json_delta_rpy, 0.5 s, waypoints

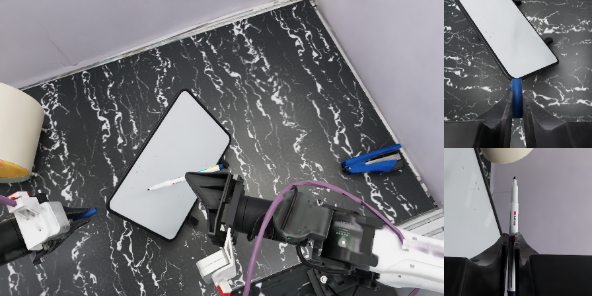R 247 -15 276, 54 83 -14, 24 1 97, 9. L 266 178 252, 18 -84 -52, -98 -12 -15, 11. Camera 107 -20 797, 33 -11 -94, -35 -94 -1

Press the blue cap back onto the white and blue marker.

{"right": {"grip": 0.00}, "left": {"position": {"x": -7.9, "y": -83.2, "z": 30.1}, "rotation": {"roll": -2.3, "pitch": -5.1, "yaw": -7.4}, "grip": 0.00}}
